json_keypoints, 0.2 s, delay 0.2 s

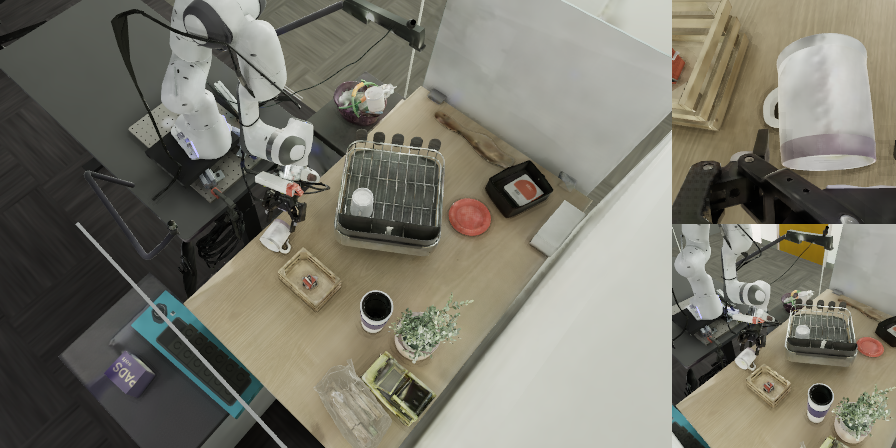R 409 -86 245, 28 -66 -70, -96 -19 -21, 88. Camera 999 -508 1687, -29 34 -90, 76 65 1
{"arm": {"points": [375.9, -7.3, 328.5, 461.5, -76.4, 256.1, 357.5, -96.5, 233.5]}}

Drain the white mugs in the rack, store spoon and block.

{"arm": {"points": [381.3, -10.3, 321.4, 445.0, -83.7, 244.3, 384.0, -95.7, 231.4]}}
